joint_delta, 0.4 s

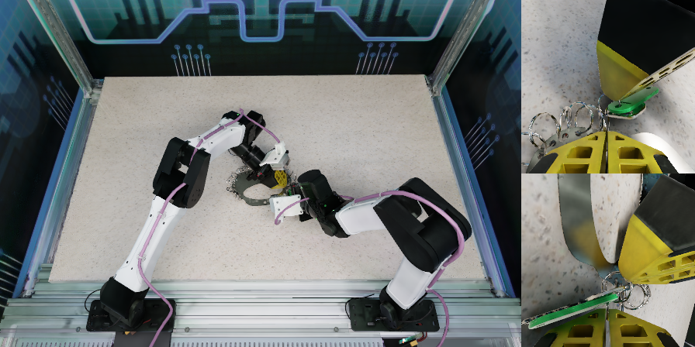R joints 37 98 32 23 9 -76, 325 -95 24, 66 31 -68, 66 18 73, 3. L joints -30 155 126 -66 59 84, 352 -58 17, -47 -71 -52, -88 45 17, 2. Camera -159 -2 953, 50 1 -86, 0 -100 -1

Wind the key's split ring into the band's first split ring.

R511499505488507476497 L501494490517498494498
